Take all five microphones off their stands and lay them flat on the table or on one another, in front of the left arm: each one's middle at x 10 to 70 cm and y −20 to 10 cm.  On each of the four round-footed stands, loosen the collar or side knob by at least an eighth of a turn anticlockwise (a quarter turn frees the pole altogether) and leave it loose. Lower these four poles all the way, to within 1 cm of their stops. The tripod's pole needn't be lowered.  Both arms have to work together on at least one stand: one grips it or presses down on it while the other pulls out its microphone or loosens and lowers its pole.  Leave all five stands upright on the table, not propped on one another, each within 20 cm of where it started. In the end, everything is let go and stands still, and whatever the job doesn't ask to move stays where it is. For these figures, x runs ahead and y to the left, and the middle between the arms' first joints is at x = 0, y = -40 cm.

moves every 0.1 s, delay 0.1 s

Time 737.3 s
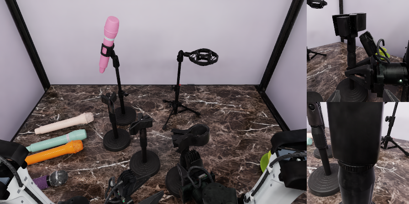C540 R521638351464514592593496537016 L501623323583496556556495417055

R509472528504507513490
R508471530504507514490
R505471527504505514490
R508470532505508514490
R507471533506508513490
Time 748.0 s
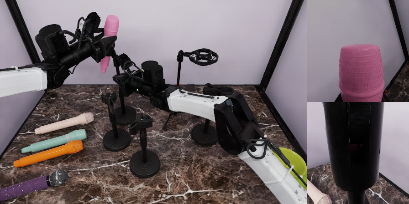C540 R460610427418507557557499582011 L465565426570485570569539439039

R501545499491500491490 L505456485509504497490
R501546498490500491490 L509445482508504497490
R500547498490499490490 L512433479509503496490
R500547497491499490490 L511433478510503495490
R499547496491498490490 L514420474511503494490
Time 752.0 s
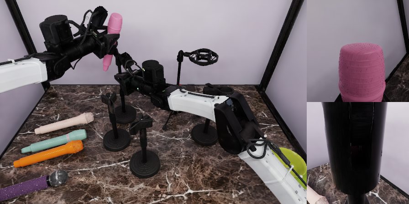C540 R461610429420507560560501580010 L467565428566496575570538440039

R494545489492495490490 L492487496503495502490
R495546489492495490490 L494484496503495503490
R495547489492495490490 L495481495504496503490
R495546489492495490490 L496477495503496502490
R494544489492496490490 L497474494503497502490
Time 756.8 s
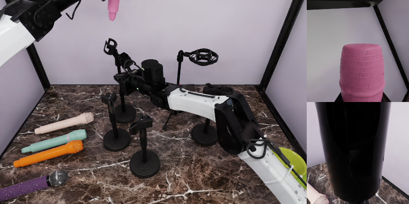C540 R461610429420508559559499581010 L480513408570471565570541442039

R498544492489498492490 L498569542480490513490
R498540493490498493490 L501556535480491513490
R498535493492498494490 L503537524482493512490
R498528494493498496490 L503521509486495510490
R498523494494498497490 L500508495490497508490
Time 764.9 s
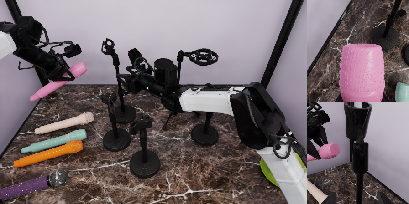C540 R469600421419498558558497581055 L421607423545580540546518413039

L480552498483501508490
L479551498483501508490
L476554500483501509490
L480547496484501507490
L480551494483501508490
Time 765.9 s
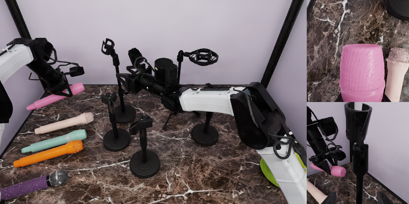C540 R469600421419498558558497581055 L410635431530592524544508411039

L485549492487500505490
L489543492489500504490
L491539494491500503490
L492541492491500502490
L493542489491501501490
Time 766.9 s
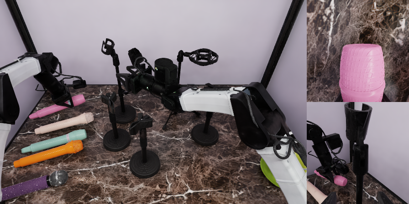C540 R469600421419498558558497581055 L407649433526594521544508411039

L496534482488500501490
L496534481488500501490
L496532480488500500518
L496531479487500500518
L496528480488500500517
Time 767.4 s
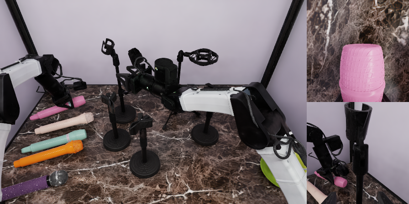C540 R469600421419498558558497581055 L407652433526594520544507411055

L496527481488500500500
L495527481488500500500
L495527481488500500500
L496526481488500500500
L496524482489500500500
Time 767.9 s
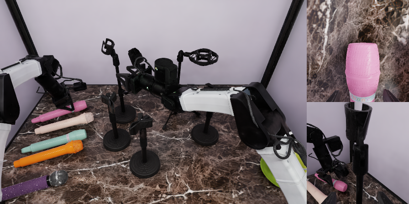C540 R469600421419498558558497581056 L406653432526595519544506411055

L498517484491501500500
L499507489495501501500
L500500493
L501499496
L501498499
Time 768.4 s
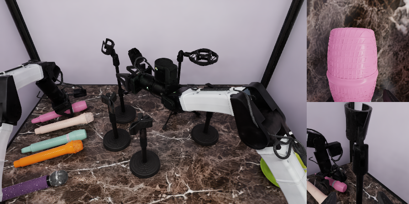C540 R469600421419498558558497581056 L405659428526596510544498410055

L501496501
L501495502
L501495502
L501495502
L501495503
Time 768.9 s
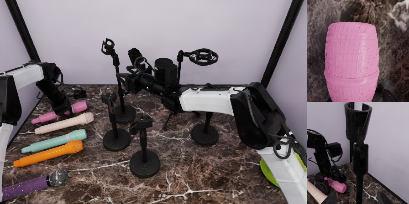C540 R469600421419498558558497581056 L405660427525596509544497410055

L501494503
L501494503
L501494503
L500494503
L500495503
L500495503
L500495503
L500496503
L500497502
L500499502
hold
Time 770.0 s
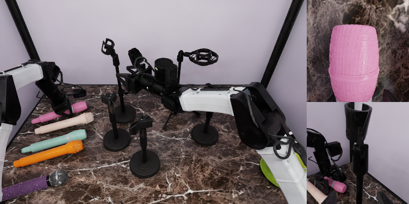C540 R469600421419498558558497581056 L405658428525596511544498410055

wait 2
R501501498494499505500 L502486498498499499500
R503502496489499509500 L504472496496499498500
R504505494485499512500 L509459498499499496500
R505508492484499512500 L514456499501498494500
R506507491484499513500 L518464495500498492500
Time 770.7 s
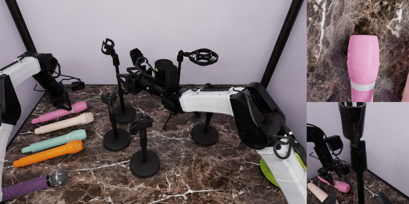C540 R470603420419499558558509581056 L405647431526595516544503410055

R506498492488499511500 L519471495500498492500
R506492493489500512494 L523464498505499491500
R506488493489500513494 L527459498508499490500
R507488492488500513500 L530454499510499488500
R507487493490500512500 L526463501509499489500
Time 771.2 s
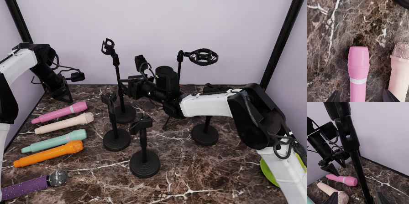C540 R471609419419502558556528578050 L411634430531592522545506411055

R507485493490500512500 L527467502509499489500
R506484493490500513500 L527472500509499489500
R507486492488500513500 L530470498509499488500
R506485493491501511500 L526473500508500490500
R506486493490501511500 L527467503511500489507
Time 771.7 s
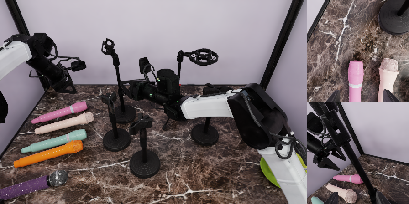C540 R472610418419503558554543573050 L418623428538587532545512412055

R505485493489501512500 L528467502511500489507
R505486491487500513500 L531467498511499488505
R504486492490500511500 L526473500509500490500
R504486492490500511500 L527469501509500490500
R504486492489500512500 L527468502509500490500
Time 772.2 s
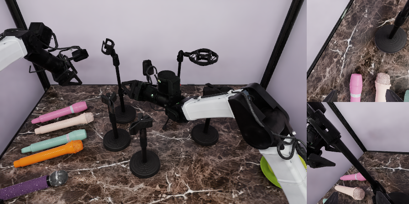C540 R473612417419504558549558565050 L426610427545578543546521414062

R504487491487500513500 L530469499508500489500
R504487491486500514500 L534465497508500489507
R503487491486501514500 L535461497508500489507
R503487491486501514500 L534459499508500489505
R503486491486500514500 L533460501508500490500
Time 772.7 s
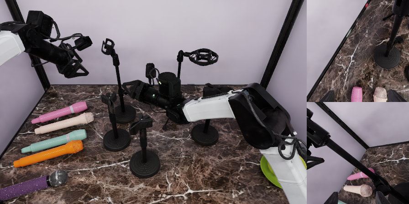C540 R474614416419506558542574552050 L437595424552568551548526416069

R503486491486500514500 L532457503509500490500
R503486491486500514500 L531452504511500490500
R502485492490500512500 L523459505510500491500
R502486491489500512500 L523458503511500492500
R502487491487500514500 L524457502512500492500
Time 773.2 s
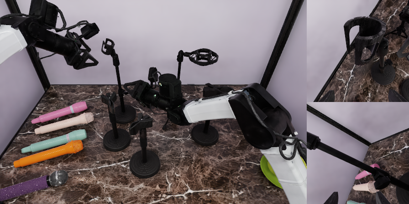C540 R474615416419506558534586538050 L447584423558560555548529418069

R502488491488500513500 L523462502511500493500
R502489492485499515500 L517470503509500494500
R502490492483499516500 L507478506507499495500
R502493493481499518500 L502485508505498496500
R503498494479499519500 L502489508504498497500
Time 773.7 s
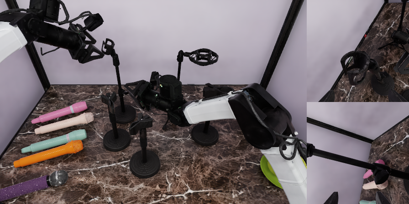C540 R475616415419506558523595522050 L453577421562554557547533418069

R504504497479498520500 L502490508503498497500
R505511501479497520500 L501490508503498497500
R504512501485497515500 L501491507503498497500
R504521502488498510500 L501495506
R506527505491499505500 L501501504
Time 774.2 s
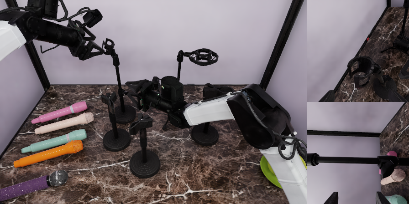C540 R474614414417501556503600502050 L453574423562551560549534420069

R507527506492500503500 L500504503
R506526505494500502500 L500505502
R506524505495500502500 L500505501
R505522504496500502500 L501506501
R505522504496500502500 L501505501
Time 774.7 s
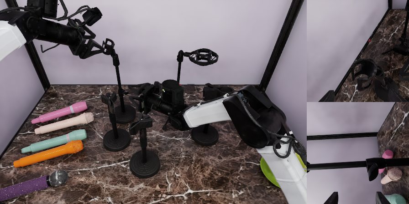C540 R476620416417502556499600495050 L453573423562549561550534421069

R505521504496500502500 L500505501
R505518504497500502500 L500505501
R504514503 L500505501
R503511502 L501505501
R503509501 L500505501
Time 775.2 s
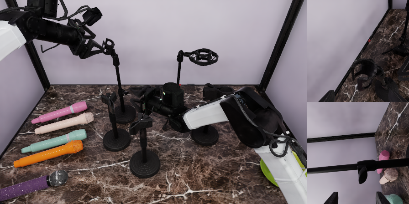C540 R476623417418503557498600492050 L453573423562549561550534421069

R503509501 L500505501
R503509501 L500504500
R503510501 L500503500
R502509500
R501506499
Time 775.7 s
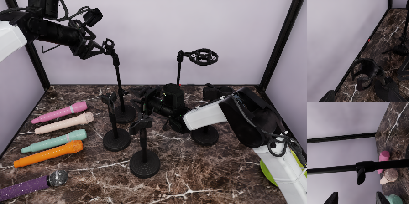C540 R477624418418502556497600492050 L454574424562550561550534421069

R501504498
R500503498
R500502499
hold
hold
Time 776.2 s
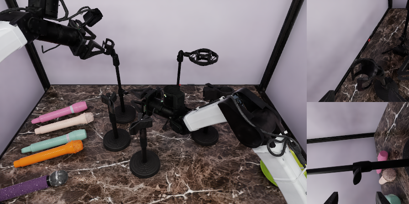C540 R477625418417502556497600491050 L454574424562550560550534420069

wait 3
R496502503499500499500 L504503503
R492504506 L507505506
R486505511498500498500 L512508511
R480504514 L514507515
R478501515 L517503515
R479500514 L517500514503500500500
R482500512 L514496513504499499500
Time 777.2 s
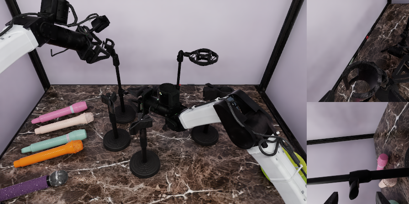C540 R473626422417503556497600491050 L457581427562554558549532419069

R484500509499501499500 L511493512504499498500
R486500505 L508492509504499498500
R488498502500500500500 L506489508504499498500
R490497500 L504488506504498498500
R492496499 L503488505504498498500
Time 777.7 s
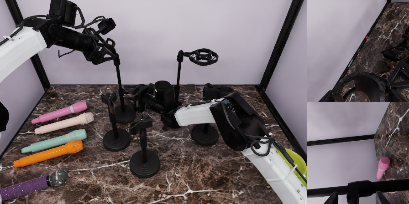C540 R469627426417503556497600491050 L461583430562554557548532418069

R493496499500500500460 L502489504504498498460
R493496498500500500460 L502489504504498498460
R493496499501500500464 L502489504504498498460
R492502496499499499484 L499493504502498499464
R493502496499499499485 L499493504503498499465
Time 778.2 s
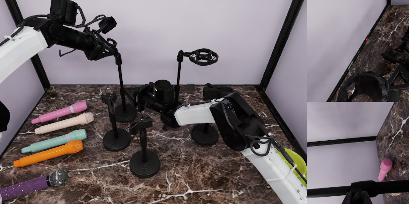C540 R470625427418501557497600493016 L462582430562553558548532419036

R493502496499500499485 L500493503503499499465
R494502495510500492490 L500493503
R494502495522499485490 L501493502503500499490
R494502495539499473490 L501493502503500499490
R495502495552498464490 L502493501503501500490
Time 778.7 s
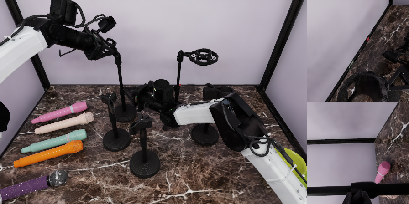C540 R469625428419502559502600499015 L461582431561553559550531419036

R494502493567497455490 L502493501503501500490
R493502490577495447484 L502493501503502500490
R492503488584494441483 L502494501503502499490
R492503488592494436482 L502494500503502499490
R491503487598494432480 L502494501503501500490
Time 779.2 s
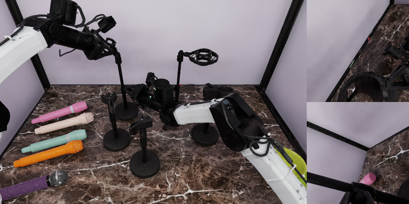C540 R470625429421502562531588537021 L461582431561553559551532420036

R491503487602494429479 L502494501
R491503487598494431479 L502494501
R491504487593494435490 L503494501
R491504487579494444490 L504497503504501499490
R491505487563495455490 L504499505506501498490
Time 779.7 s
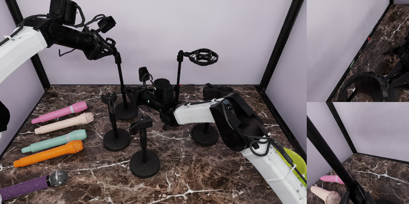C540 R470625429421501561558533575021 L461582431561553559550532420036

R491505488547495466481 L504510505506501497490
R491504488531496478482 L504520506506500497490
R490504487518495486483 L503524503507499496490
R490504487514496489483 L502522501507498496490
R490504487512496491490 L501508500507498496490
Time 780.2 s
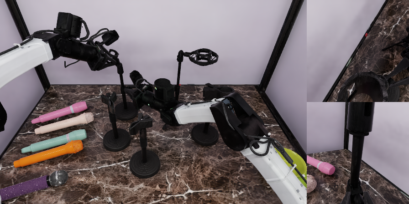C540 R470625429420502559559486580018 L461597432562554558548533418036

R490504488510496492490 L501505500506498496490
R490504488509496493490 L501502499505498496490
R491504488508496493490 L501504498505498496490
R490504488508496493490 L501503498504498496490
R491504488508496493490 L501499497504498497490
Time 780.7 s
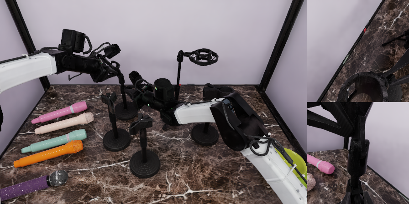C540 R470625429419501559558483580018 L461607432562553558548534419036

R491504488508496493490 L501496496503499497490
R491504488508496494490 L500494496503499497490
R491504488507496494490 L500493496503499497490
R491504488507497494490 L500494495502499497490
R491505488507497494490 L500496495501499497490
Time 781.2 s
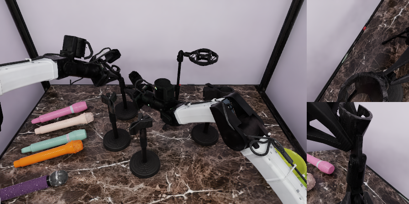C540 R470625428419501559558482580018 L461610432562552559548534419036

R491505488506497494490 L500499495
R491505488506496494490 L500501494500499498490
R491505488506497494531 L500501495499498498535
R491505488506497494531 L500501495499498498535
R491505488505497495528 L500501495499499498533
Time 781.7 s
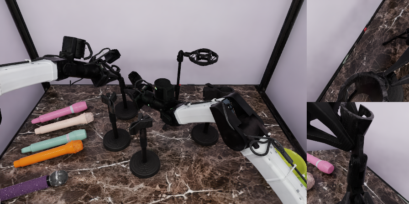C540 R469625428419502558557479580033 L462609433562550561549536421052

R497502495503498498500 L497508490494499500500
R505502502 L494514488491499501500
R509502507 L493517487490499501500
R509502507 L494517487490499501500
R507501505 L494515488491500501500
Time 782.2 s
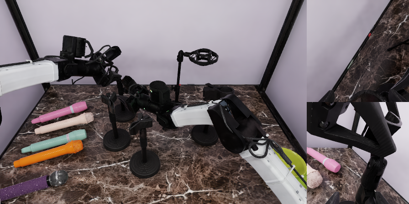C540 R465626423417503556553473581047 L463608433562547562550537422069

R505500503 L496507490494500501500
R503498503 L497505492496500501500
R502496503 L500503495
R502494503 L500501498
R502494503
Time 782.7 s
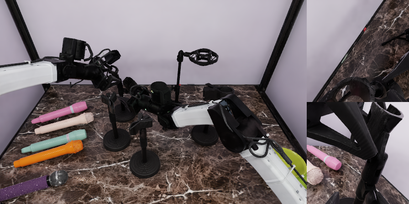C540 R466628423416504555552474581047 L462610430561551560550533420069

R502495503 L500499501
R502495503 L501498501
R502495503 L501498501
R501495502 L501498501
R501496502 L501498501
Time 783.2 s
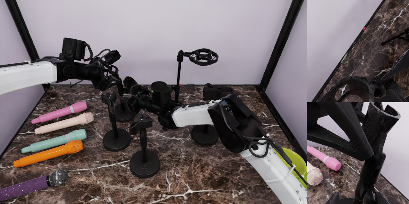C540 R466627424417503555553475581047 L462610430561551560550533420069

R500496501 L501498501
R500497501 L500498501
R500497501 L500498502
R499497500 L500499501
R499497500 L501498501
R499497500 L501498501
R500497500
R499497500
R499497500
R499497500
